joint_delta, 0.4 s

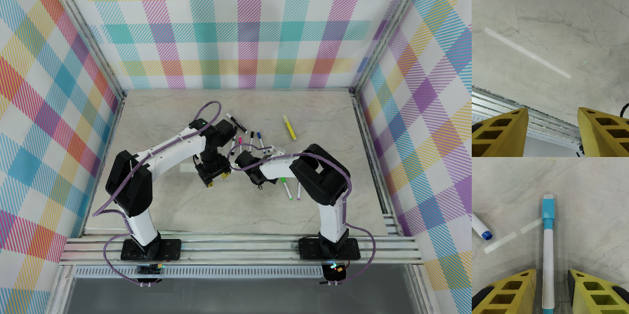R joints 46 113 58 -25 44 75, 325 -139 13, 59 -40 -70, -55 -83 1, 28. L joints -41 101 82 -73 10 -74, 216 78 124, -16 -10 -98, 55 -83 -1, 44. Camera -169 1 952, 50 1 -87, 0 -100 -1

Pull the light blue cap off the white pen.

R499500505493497500472 L500500500500500500499
